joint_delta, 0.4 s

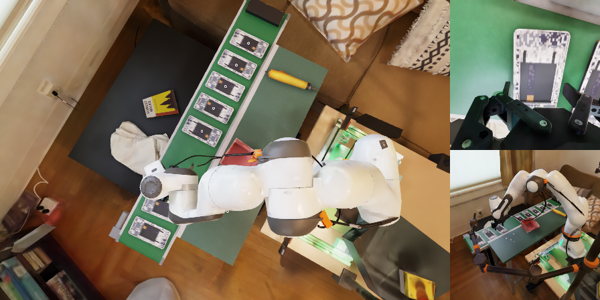R joints 34 47 0 -100 0 148 19, 550 360 263, 0 0 -100, -24 97 0, 89. Camera 374 217 1407, 5 -8 -100, -85 -52 0

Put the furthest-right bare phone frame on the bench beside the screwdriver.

R501507500499500510498500
